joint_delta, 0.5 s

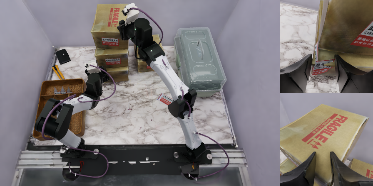R joints 37 132 147 -15 0 -2, 529 92 393, 80 60 0, 60 -80 2, 25. L joints -18 92 37 45 -25 -16, 437 228 138, 98 12 -16, 15 -97 21, 42. Camera -133 -19 982, 46 1 -89, 4 -100 1

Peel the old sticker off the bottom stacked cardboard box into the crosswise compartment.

R500504495495505498501 L511358426424514505488
